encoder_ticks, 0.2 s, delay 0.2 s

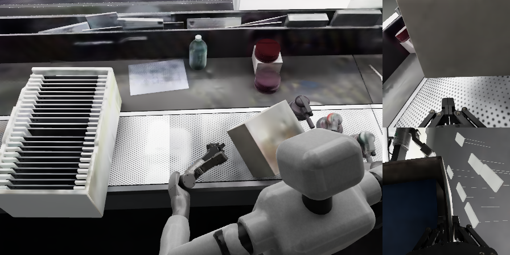R joints 12 78 -82 -100 -56 8 -76, 255 -184 187, 49 84 24, -32 -9 94, 13. L joints -14 32 39 -81 -1 -23 -26, 464 20 82, 47 -87 -17, -79 -32 -52, 0. Camera -171 402 1333, 51 -19 -84, -35 -94 0
2186,2936,1120,914,1405,2136,1186,13,1889,2411,2497,1126,2042,1783,1748,0

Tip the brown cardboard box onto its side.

2173,2934,1107,925,1401,2139,1185,0,1889,2411,2497,1127,2042,1782,1748,0
